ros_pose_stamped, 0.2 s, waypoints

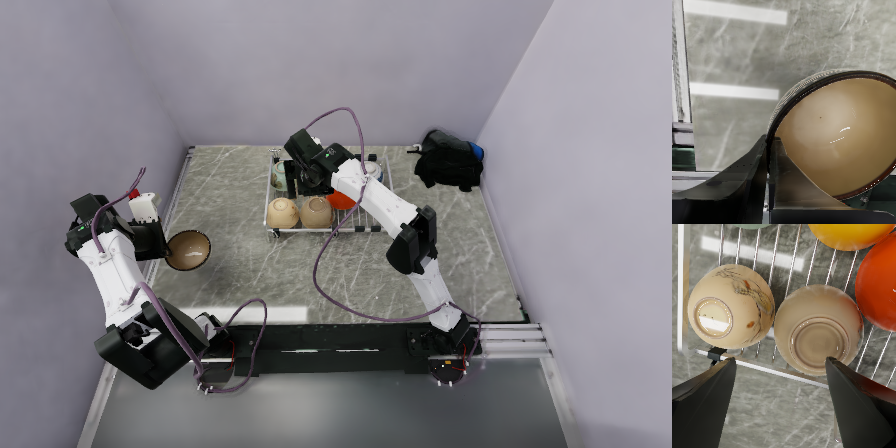R 388 74 174, 50 25 -83, 24 -96 -14, 75. L 206 429 167, 49 -2 -87, 10 -99 8, 6. Camera -123 9 855, 51 -2 -86, -2 -100 2
right_pose: {position: {x: 0.3879, y: 0.0737, z: 0.1739}, orientation: {x: -0.951, y: -0.099, z: -0.275, w: 0.102}}
right_gripper: {position: 0.0746}
left_pose: {position: {x: 0.2057, y: 0.4295, z: 0.1674}, orientation: {x: 0.965, y: 0.057, z: 0.254, w: 0.028}}
left_gripper: {position: 0.0061}

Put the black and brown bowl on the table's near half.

right_pose: {position: {x: 0.3890, y: 0.0502, z: 0.1524}, orientation: {x: -0.957, y: -0.126, z: -0.256, w: 0.044}}
right_gripper: {position: 0.0753}
left_pose: {position: {x: 0.1835, y: 0.4051, z: 0.1009}, orientation: {x: 0.974, y: 0.024, z: 0.212, w: 0.073}}
left_gripper: {position: 0.0000}
